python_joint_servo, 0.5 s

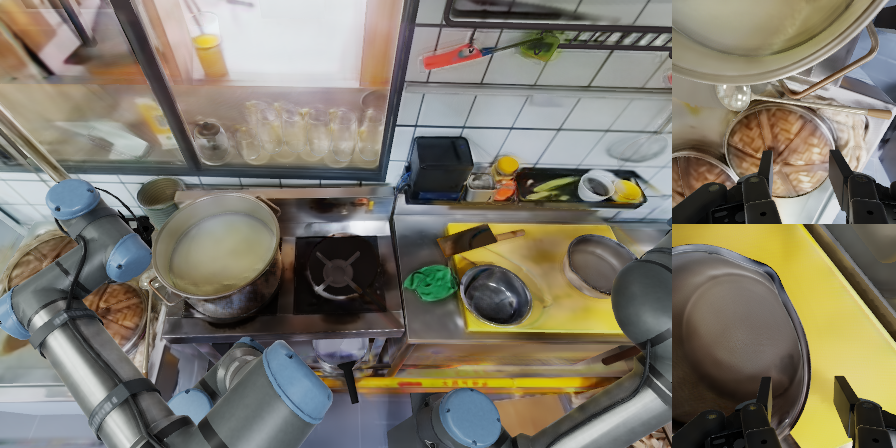R joints -147 -136 -55 -84 107 -18, 368 -977 140, 19 23 -95, -62 -72 -30, 45. L joints -41 -64 -117 -78 94 120, 316 499 313, 6 19 -98, -94 -31 -12, 40. Camera -88 -2 1091, 57 -2 -82, -1 -100 1
right.servo_j([-2.567, -2.367, -0.967, -1.472, 1.866, -0.316])
right.gripper.move(0.045)
left.servo_j([-0.713, -1.116, -2.049, -1.358, 1.647, 2.092])
left.gripper.move(0.040)

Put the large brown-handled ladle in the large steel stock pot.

left.servo_j([-0.492, -1.225, -2.259, -1.087, 1.551, 1.839])
